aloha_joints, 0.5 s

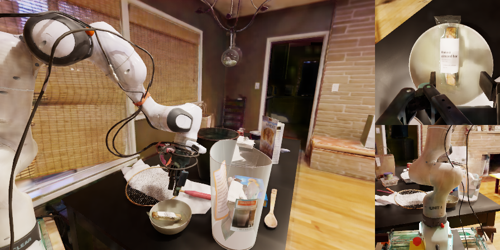R joints -30 16 17 -122 -12 116 20, 458 -124 140, -36 -2 -93, 37 92 -16, 62. Camera 39 -619 553, 69 69 -22, 70 -71 0
[-0.517, 0.272, 0.304, -2.124, -0.209, 2.024, 0.346, 0.70]

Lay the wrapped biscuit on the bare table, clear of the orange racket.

[-0.513, 0.379, 0.263, -2.251, -0.297, 2.243, 0.368, 0.70]
